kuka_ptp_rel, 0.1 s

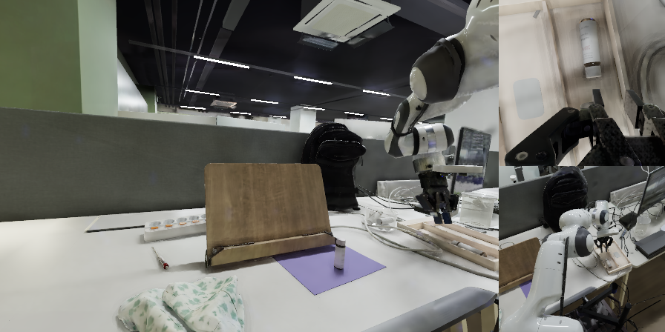R joints -37 64 -23 -60 10 103 -34, 401 -566 87, -35 10 -93, 35 93 -3, 29. Camera 51 311 305, 92 -39 -10, -38 -92 5

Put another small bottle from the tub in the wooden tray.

PTP_REL {A1 0.29, A2 -0.08, A3 -0.14, A4 0.37, A5 1.17, A6 -0.03, A7 4.04}
